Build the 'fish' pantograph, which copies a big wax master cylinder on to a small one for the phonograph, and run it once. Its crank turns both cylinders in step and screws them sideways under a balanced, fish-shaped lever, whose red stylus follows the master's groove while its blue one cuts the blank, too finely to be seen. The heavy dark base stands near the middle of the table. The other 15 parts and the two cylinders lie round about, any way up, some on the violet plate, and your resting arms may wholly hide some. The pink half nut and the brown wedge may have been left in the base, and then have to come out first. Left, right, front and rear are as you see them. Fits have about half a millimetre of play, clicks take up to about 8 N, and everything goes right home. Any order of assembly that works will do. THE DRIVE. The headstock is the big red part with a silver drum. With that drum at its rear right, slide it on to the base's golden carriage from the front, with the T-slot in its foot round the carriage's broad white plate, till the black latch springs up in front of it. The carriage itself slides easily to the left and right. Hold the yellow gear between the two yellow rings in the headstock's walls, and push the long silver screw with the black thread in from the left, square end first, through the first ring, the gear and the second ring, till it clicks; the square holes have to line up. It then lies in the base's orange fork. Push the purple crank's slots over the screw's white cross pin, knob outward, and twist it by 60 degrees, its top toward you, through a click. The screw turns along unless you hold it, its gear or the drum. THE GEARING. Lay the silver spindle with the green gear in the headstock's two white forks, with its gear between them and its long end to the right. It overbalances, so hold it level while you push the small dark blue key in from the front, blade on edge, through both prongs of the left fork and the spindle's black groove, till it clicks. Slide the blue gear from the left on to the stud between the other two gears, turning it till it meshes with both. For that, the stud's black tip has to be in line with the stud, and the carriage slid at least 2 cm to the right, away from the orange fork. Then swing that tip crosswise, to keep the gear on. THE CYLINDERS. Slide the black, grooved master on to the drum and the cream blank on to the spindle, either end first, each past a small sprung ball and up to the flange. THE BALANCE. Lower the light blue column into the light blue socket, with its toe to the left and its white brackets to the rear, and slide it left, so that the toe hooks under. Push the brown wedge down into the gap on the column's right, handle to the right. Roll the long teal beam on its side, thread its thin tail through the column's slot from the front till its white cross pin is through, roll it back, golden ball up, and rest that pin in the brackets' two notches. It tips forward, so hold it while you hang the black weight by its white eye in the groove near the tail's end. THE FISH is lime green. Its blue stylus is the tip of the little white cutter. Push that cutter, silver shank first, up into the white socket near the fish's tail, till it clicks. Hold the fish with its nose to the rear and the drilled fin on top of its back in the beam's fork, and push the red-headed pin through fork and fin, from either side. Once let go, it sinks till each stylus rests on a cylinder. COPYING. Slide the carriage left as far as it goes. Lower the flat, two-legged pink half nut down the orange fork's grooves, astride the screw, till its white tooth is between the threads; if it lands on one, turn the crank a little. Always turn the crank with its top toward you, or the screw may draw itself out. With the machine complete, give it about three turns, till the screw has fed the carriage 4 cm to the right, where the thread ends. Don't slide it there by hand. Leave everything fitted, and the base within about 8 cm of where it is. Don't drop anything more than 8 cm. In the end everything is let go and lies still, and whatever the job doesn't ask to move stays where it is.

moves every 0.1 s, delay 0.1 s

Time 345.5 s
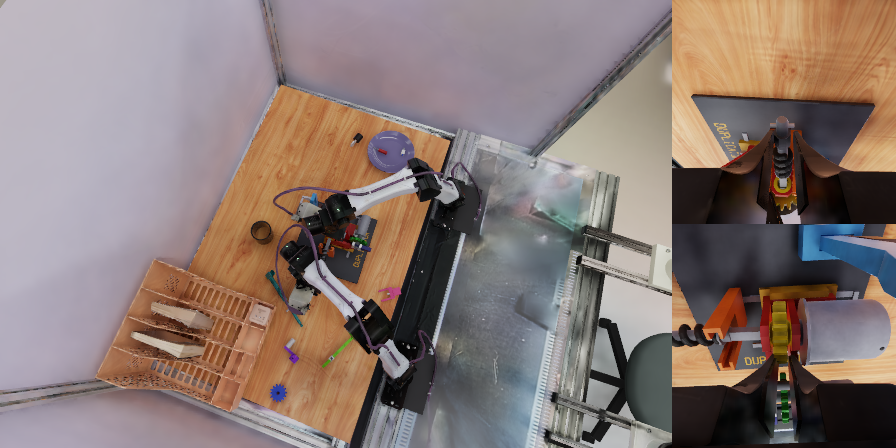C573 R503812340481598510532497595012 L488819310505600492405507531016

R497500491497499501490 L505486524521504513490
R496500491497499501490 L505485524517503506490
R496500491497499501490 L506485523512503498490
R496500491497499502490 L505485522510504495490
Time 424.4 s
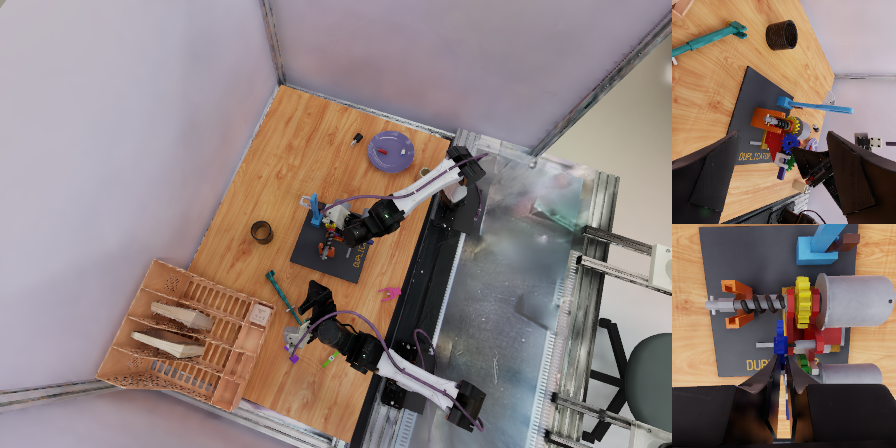C573 R511805338442580518531500595007 L485781288434547559492418556084

R501500506
R501500506
R500499506
R500500504
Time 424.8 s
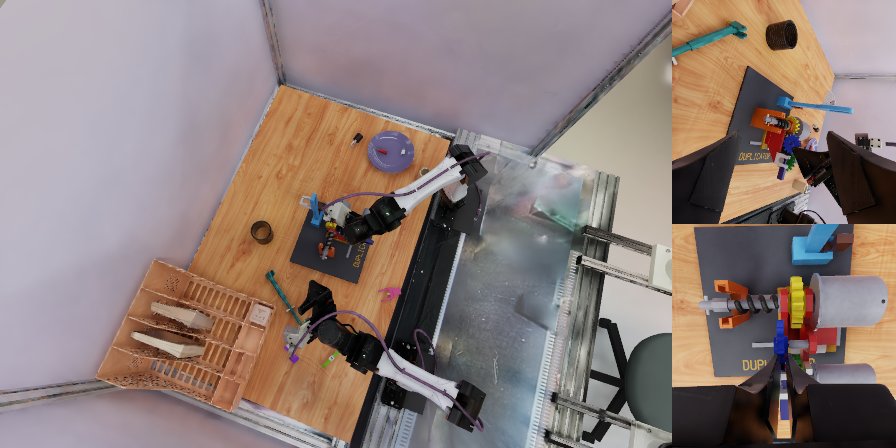C573 R511805339442580518531500595007 L485781288434547559492418556084

R499500502
hold
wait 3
R501501505502500503494
R502502509503501506494
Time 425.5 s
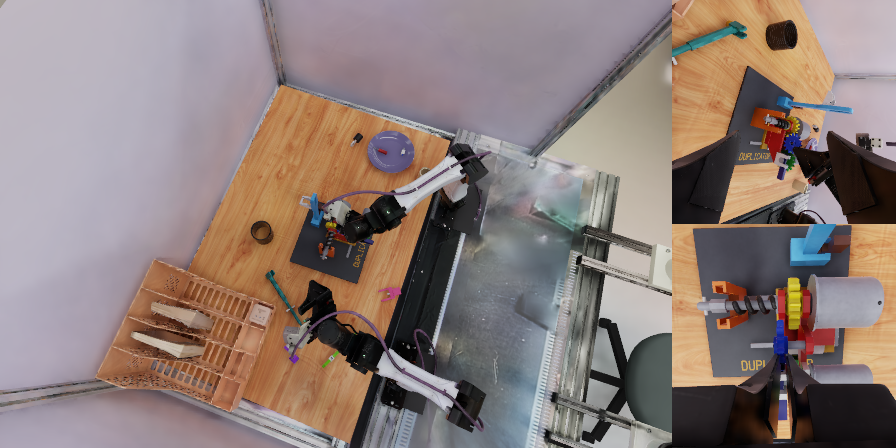C573 R511805340442579518531501595007 L485781288434547559492418556084

R503500512504501506494
R503500514505501505494
R503500515505501501494
R504499515503501498494
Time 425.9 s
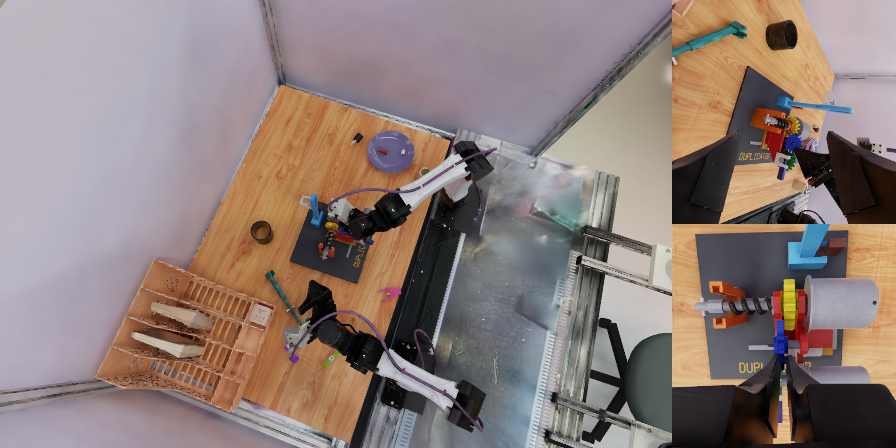C573 R512805342438576517530503595007 L485781288434547559492418556084

R504499514503502497494
R504500510502502494494
R504501508501501491494
R503501507501501489494
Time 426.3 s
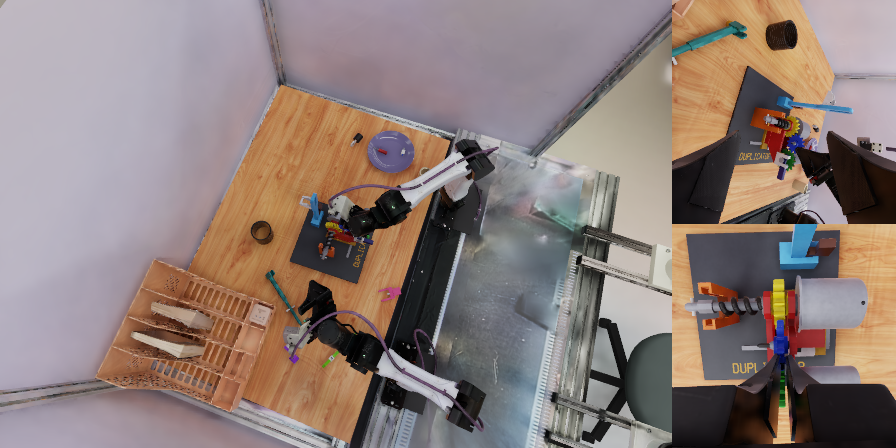C573 R513805344439577518531502595007 L485781288434547559492418556084

R502503506501501488494
R502504506502501491494
R501504506503500495494
R502503506504500499494
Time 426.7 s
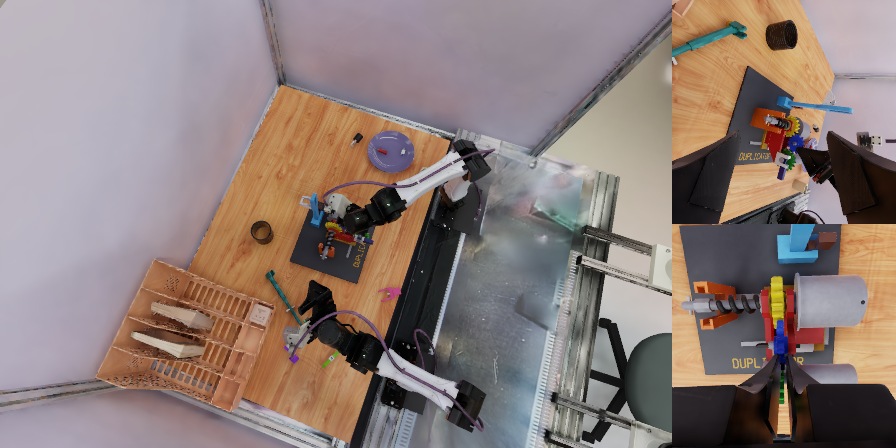C573 R512805344444582516531502595007 L485781288434547559492418556084

R503502505506501503494
R503502506506501503494
R503502506506501502494
R502502508506502500494
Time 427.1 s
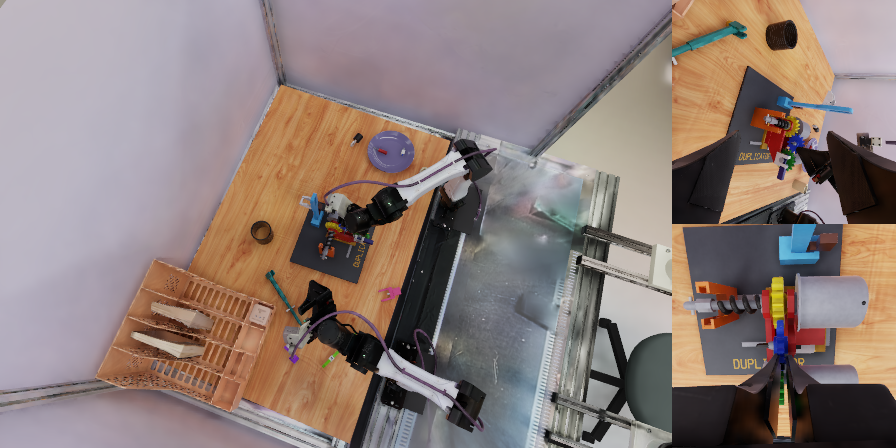C573 R512805344443581516531503595007 L485781288434547559492418556084

R502502508506502500494
R502502508506502500494
R503502507506502500494
R502502507506502500494
R502502508506502500494
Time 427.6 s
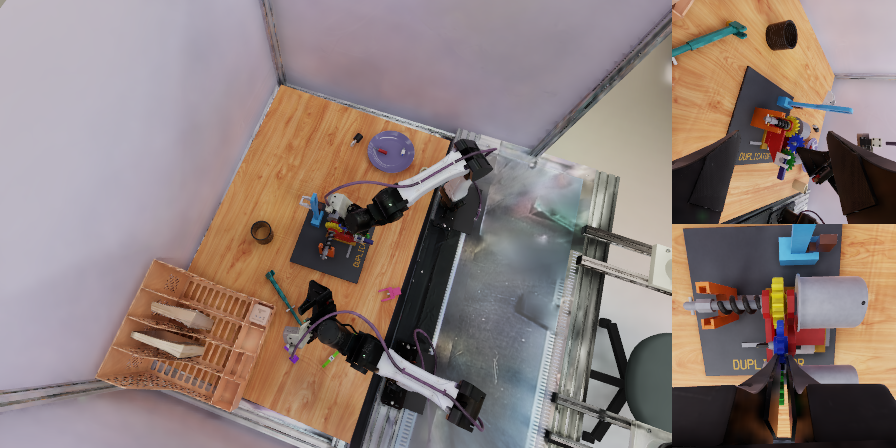C573 R512805344442580516531503595007 L485781288434547559492418556084

R502502507504502499494
R502502505503501499494
R502502505502501498494
R502502505502501498494
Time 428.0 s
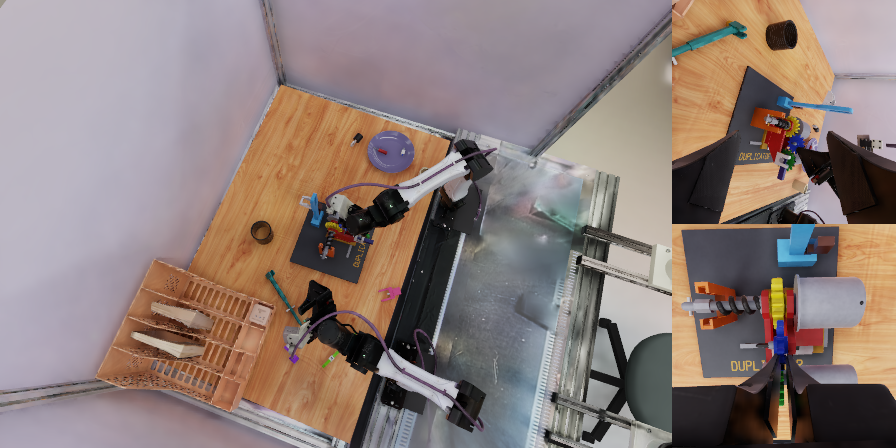C573 R513805344442579518531501595007 L485781288434547559492418556084

R502502505502501498494
R501502505
R501502504
R501501504
R501501504
R501501504
R501501504
R501501504
R501501504
R501501504
R501501503
R501501503
R500501502
R500500501500500500494
hold
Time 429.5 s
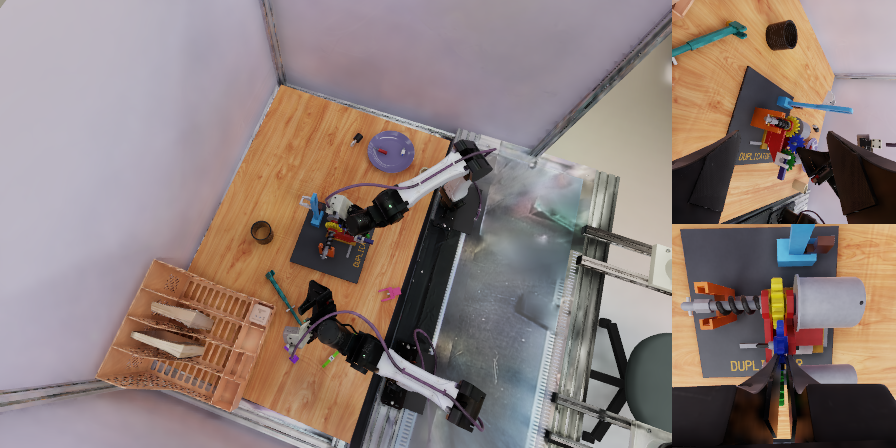C573 R513805344442579518531500595007 L485781288434547559492418556084

hold
R500500501500500500514
R500500501500500500507
R500500501500500500506
R498500496
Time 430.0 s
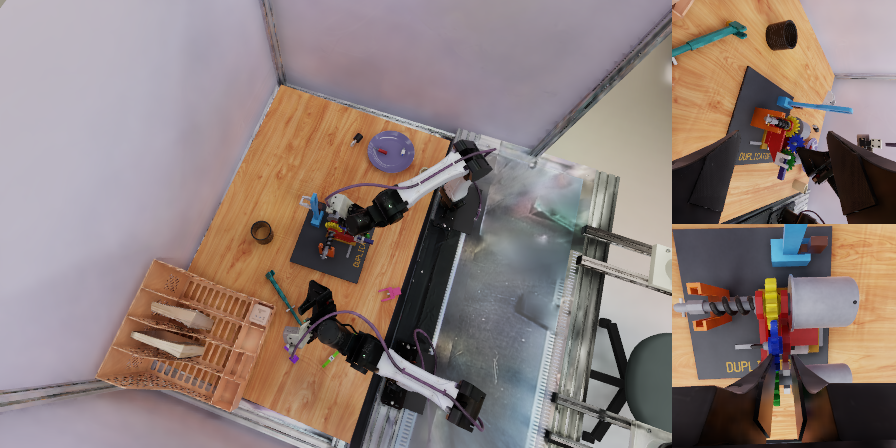C573 R513805346443579521532498595016 L485781288434547559492418556084

R498500497
R498500497
R498500497
R500491496
R502483496
R505470495
R508457494
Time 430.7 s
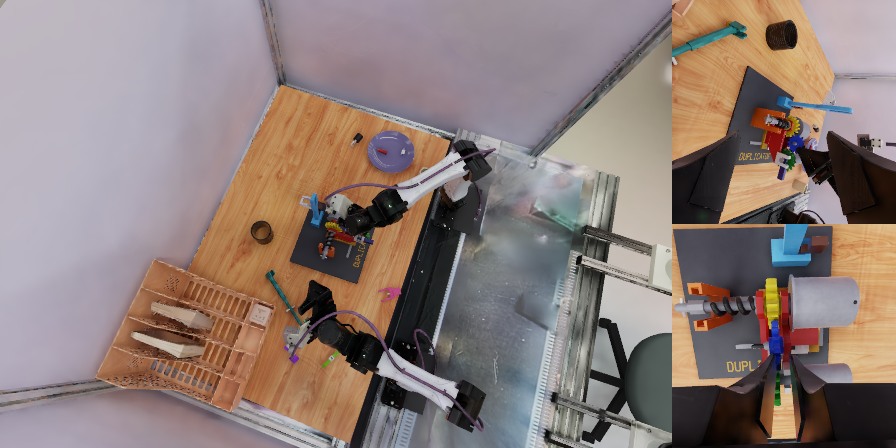C573 R513804346443580521532498595015 L485781288434547559492418556084

R508462494498498501500
R508473493497498502500
R502484483492496503500
R496486477488495505500
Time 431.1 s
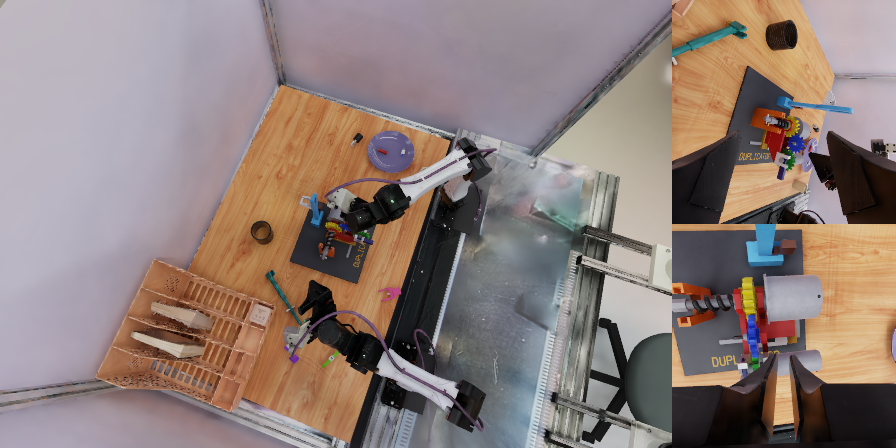C573 R516798351448580530535487593014 L485781288434547559492418556084

R493485473487495507500
R490485471486495508500
R490485471486495508500
R490488473486495507500
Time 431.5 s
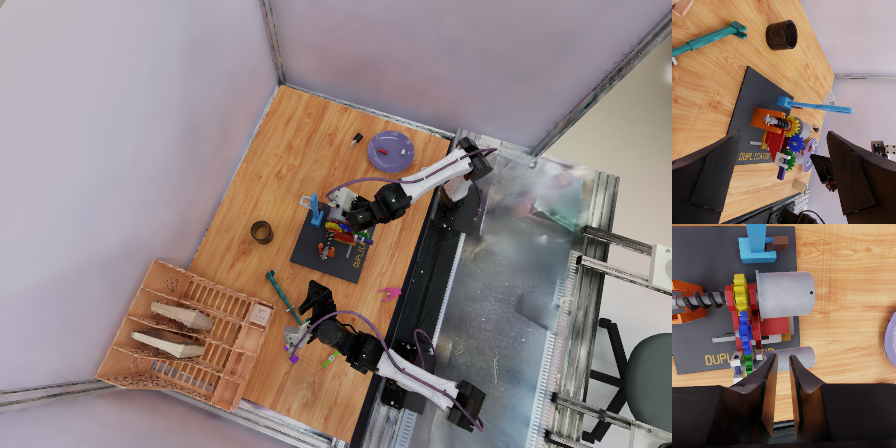C573 R517796352448580531535487593014 L485781288434547559492418556084

R491493475488496505500
R494498479491496503500
R497502485494497501500
R499503491496498500500
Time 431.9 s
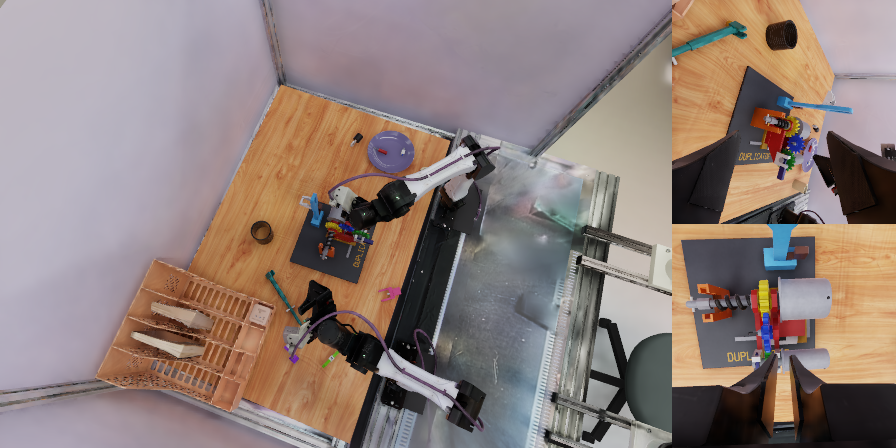C573 R515793347442579522532497595014 L485781288434547559492418556084

R500503497
R501503501
R501503503
R501503503
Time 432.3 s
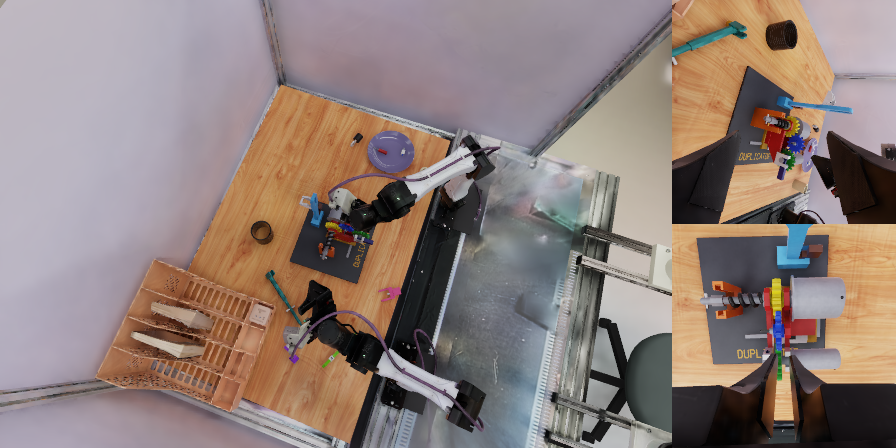C573 R515793344442579518531501595014 L485781288434547559492418556084

R501503503
R501503503
R501503503
R502503503
R502503503
R502503502
R492504496506499495486
R484506490510498492486
R483505490510498492493
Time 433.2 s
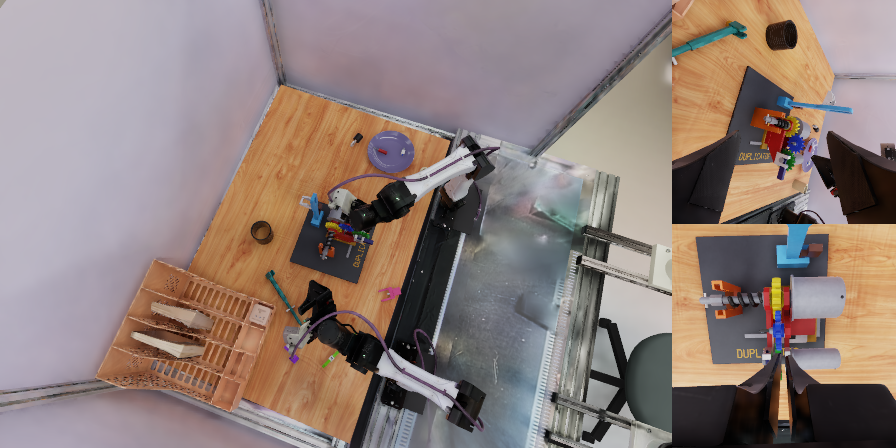C573 R514794344443580519531500595003 L485781288434547559492418556084

R485508492511497492500
R492508497511497493500
R491505499510497494500
R493505499509498496500
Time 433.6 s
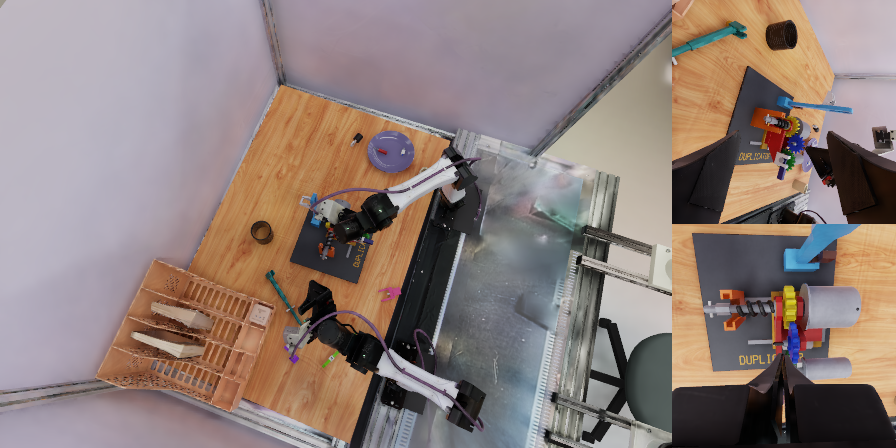C573 R508797340449583523529491595000 L485781288434547559492418556084

R496507501508498496500
R498505503507498497500
R497505503506498498500
R496505502505498499500
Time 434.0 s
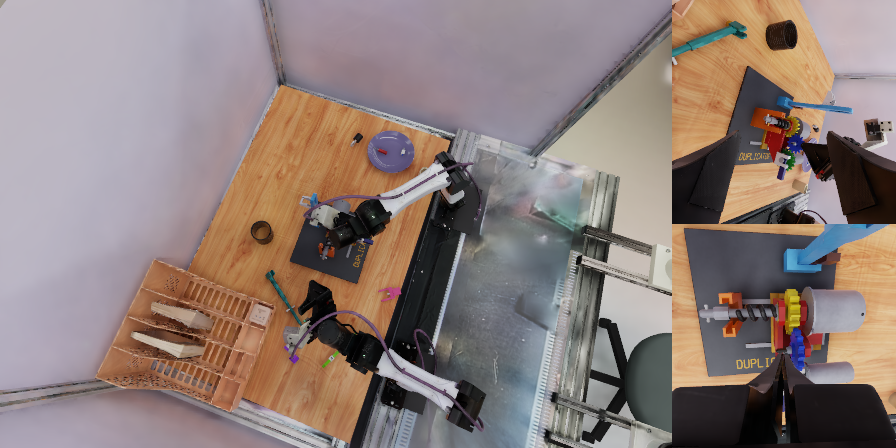C573 R507800340452583526528486595000 L485781288434547559492418556084

R496506502505498499500
R495507502505498499500
R495506502505498499500
R495505502505498500500
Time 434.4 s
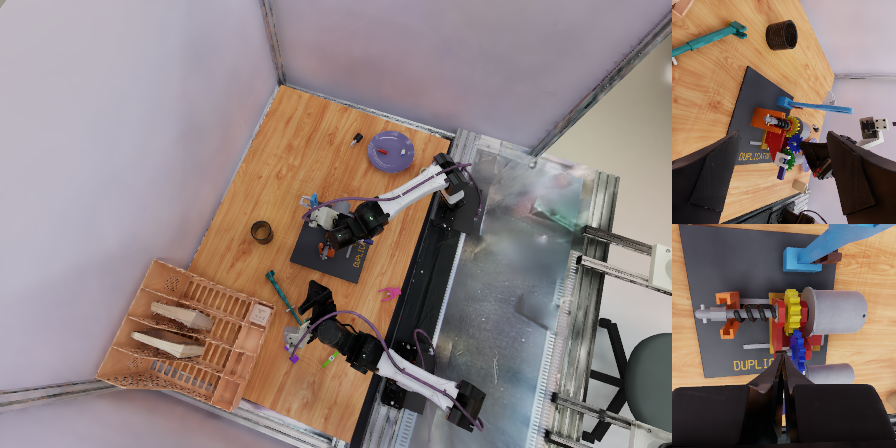C573 R507802340453584527527484595000 L485781288434547559492418556084

R495502502504499500500
R495500502503499501500
R496500502503499501500
R496500502503499501500
R496500501503499501500
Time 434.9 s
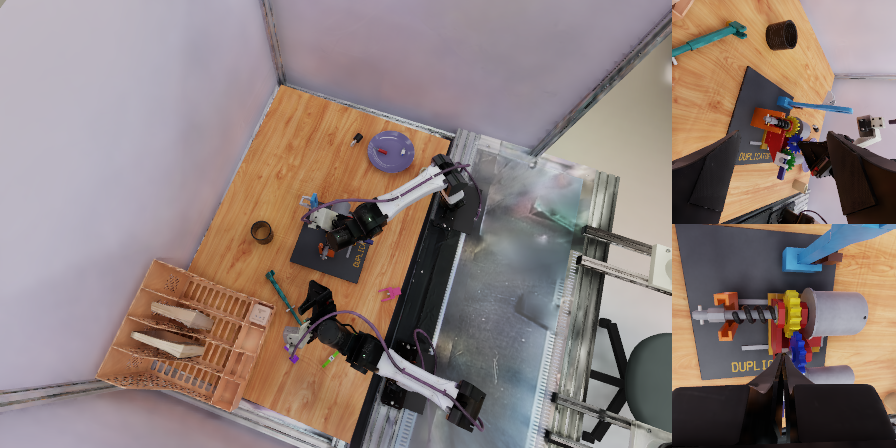C573 R506802340453584528526483595000 L485781288434547559492418556084

R497500500
R498499500
R498497499
R499496498
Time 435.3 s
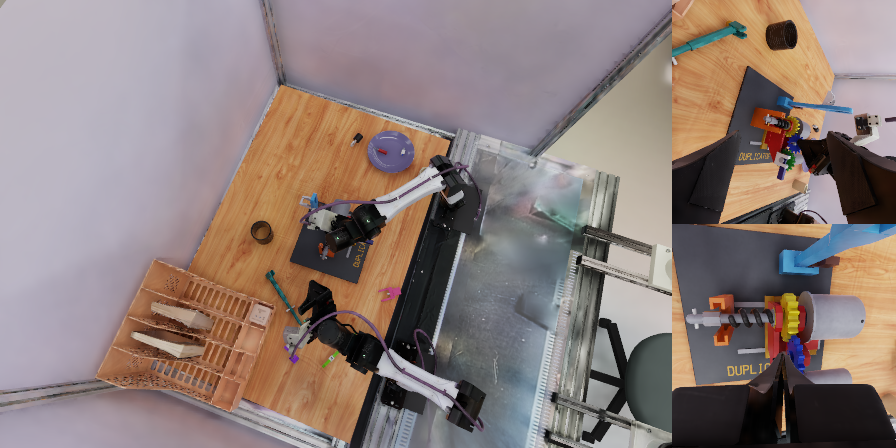C573 R506803341453583530526480595000 L485781288434547559492418556084

R499497498
R500498498
hold
hold
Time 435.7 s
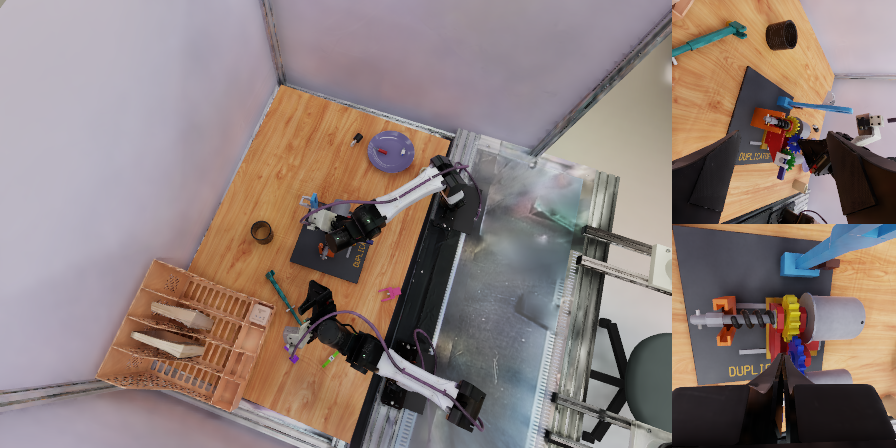C573 R505803340452583530525480595000 L485781288434547559492418556084

hold
R500506502
R499514503
R498518504
R501522506
R504517504
R507513501
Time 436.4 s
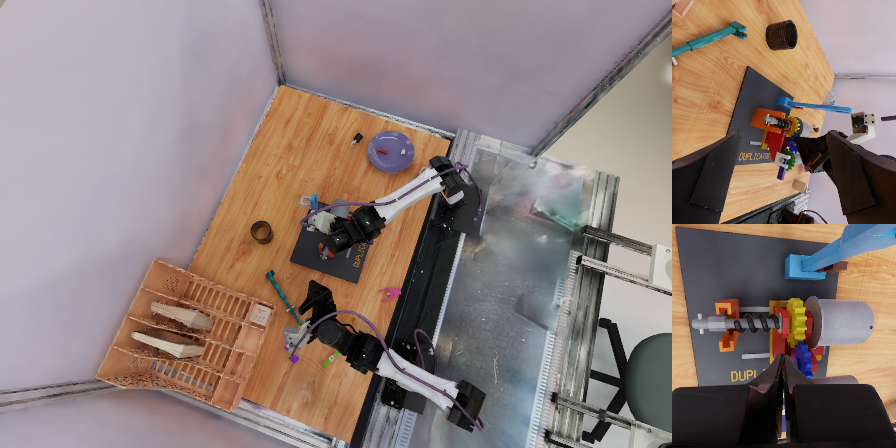C573 R504806340451582529525481595000 L485781288434547559492418556084

R510509499
R512507499
R515506499
R516505500
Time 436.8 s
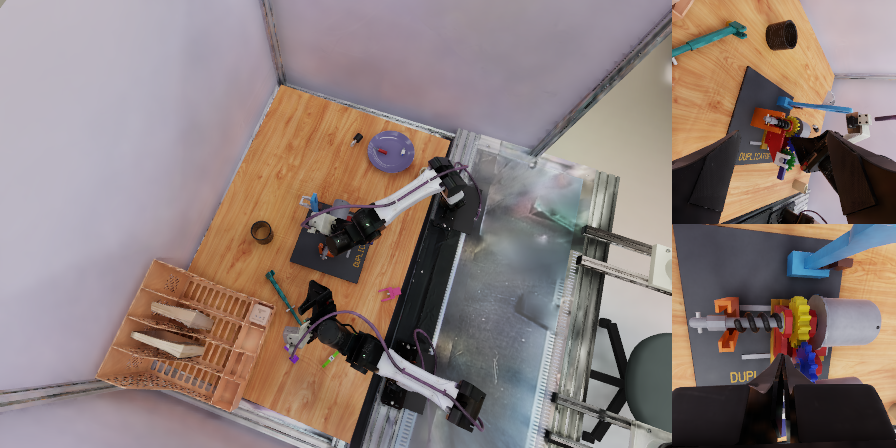C573 R505808339451582529524481595000 L485781288434547559492418556084

R518504503
R520502506500502498500
R520501509500502498500
R519501512
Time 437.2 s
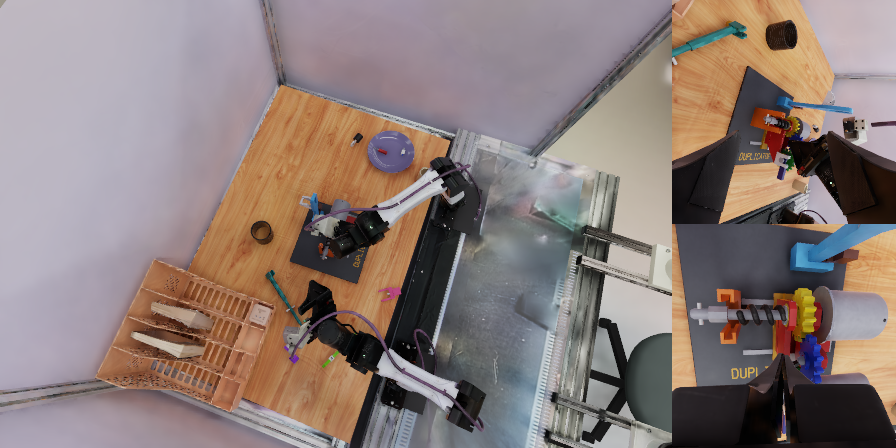C573 R507808338450582529524481595000 L485781288434547559492418556084

R518501513
R518501514
R515501512
R512501510
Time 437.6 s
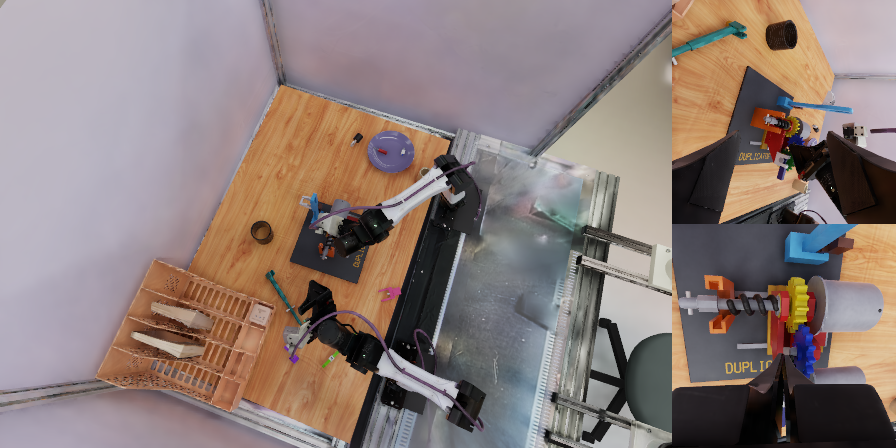C573 R510808339451582529524481595000 L485781288434547559492418556084

R509501509
R508502508
R505501504
R501500499
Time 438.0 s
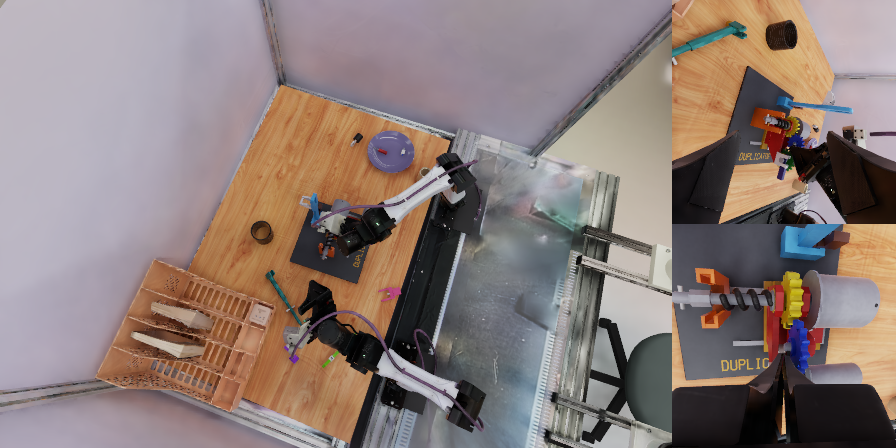C573 R512808340451582529524481595000 L485781288434547559492418556084

R500494497
R499488494
R500477493
R501472493
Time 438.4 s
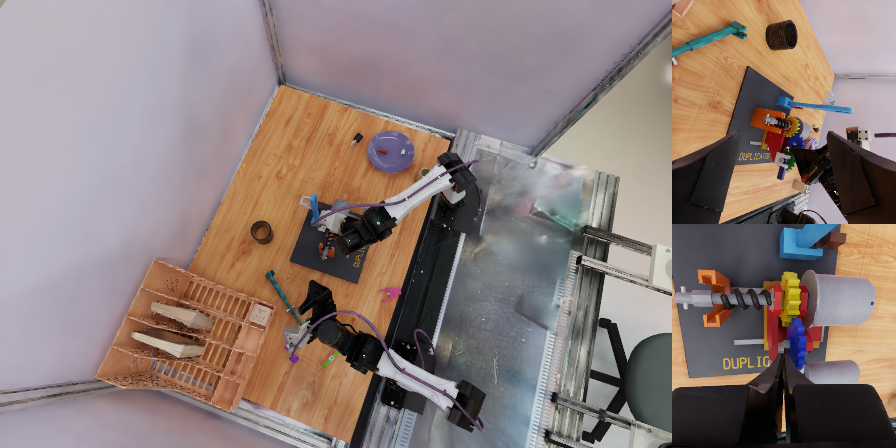C573 R512806340451582529525482595000 L485781288434547559492418556084

R503483494501500497500
R504495497502500496500
R504505499503500495500
R502507499502500496500
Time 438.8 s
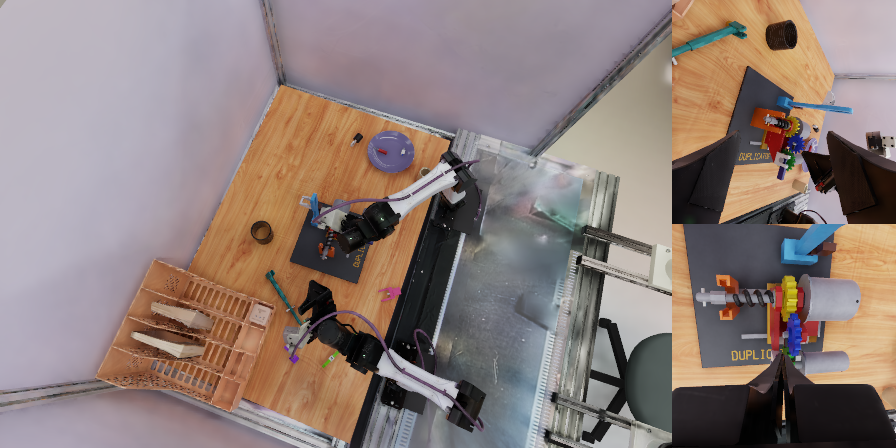C573 R512798339450582528526483595000 L485781288434547559492418556084

R499506497502500497500
R498506496
R498505496
R499503497
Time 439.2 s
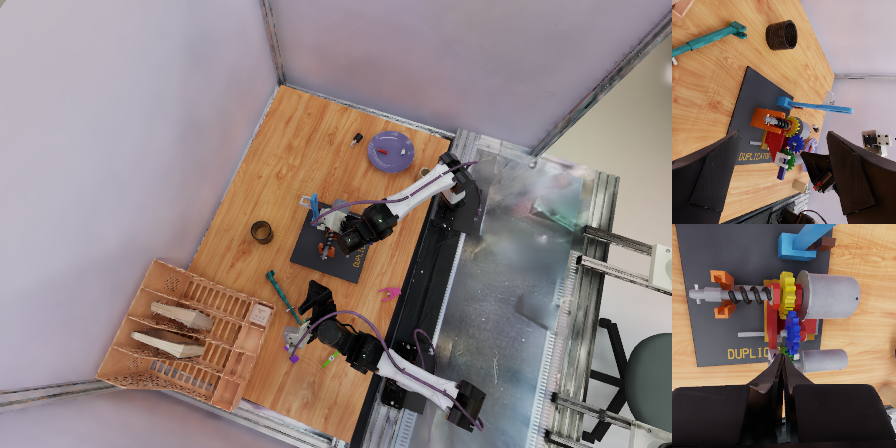C573 R512800339452583530525481595000 L485781288434547559492418556084

hold
R499497500
R499498500
hold
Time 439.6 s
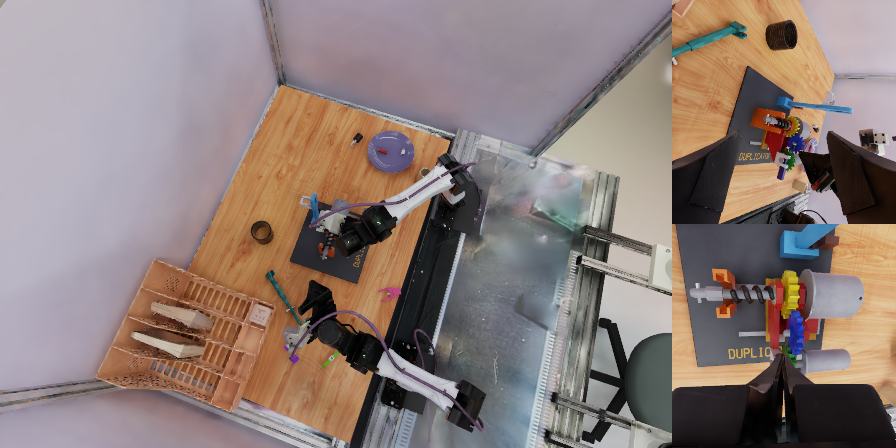C573 R512800338453583530525480595000 L485781288434547559492418556084

hold
hold
L495511491493503504460
L489522482487506507460
L490522483487506506463
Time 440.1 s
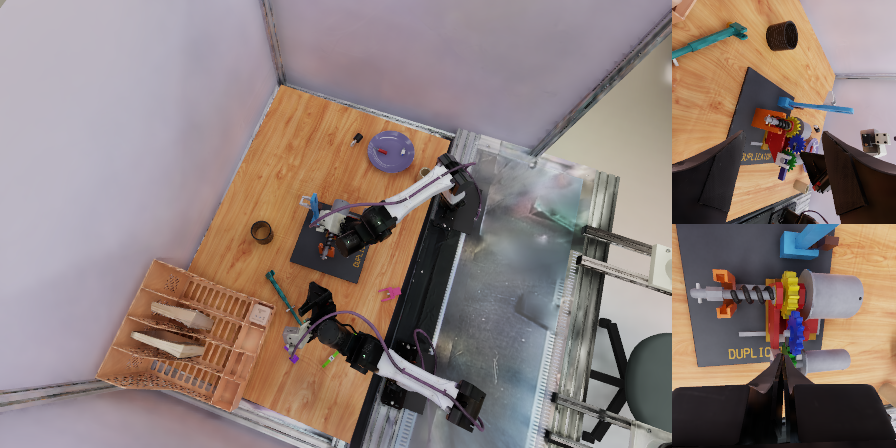C573 R512800338453583530525480595000 L484781286433547558493419558060

L492531480484510506491
L495537479481513507494
L499534483484512505500
L498538479483513505500
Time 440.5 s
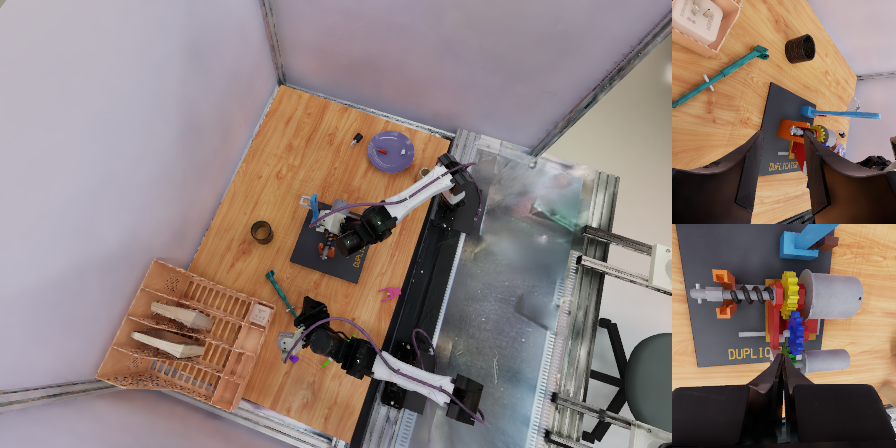C573 R512800338453583530525480595000 L479786279431549554503428569038

L499539477482516506500
L501534481485514505500
L500537477484515505500
L502537477483518507500
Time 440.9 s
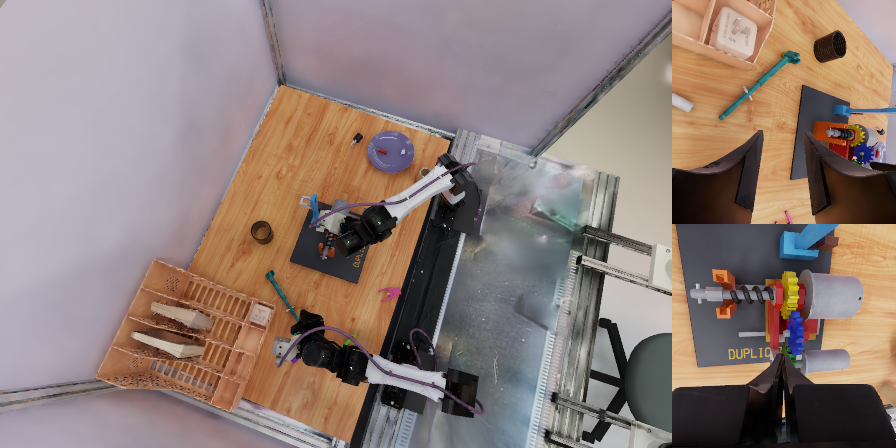C573 R512800338453583530525480595000 L476793271432552551513440579038

L502532482486516505500
L502536478485516506500
L502537479484518507500
L503532484487516505500
